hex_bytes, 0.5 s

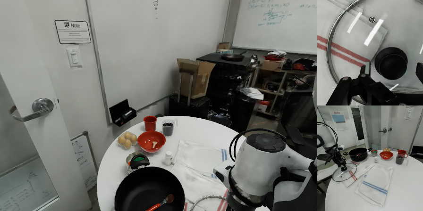R 237 559 263, 2 100 1, -22 1 -98, 73. Camera 631, 0 46 89, 100 -1 0

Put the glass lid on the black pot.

8027FA84C8008008002FF
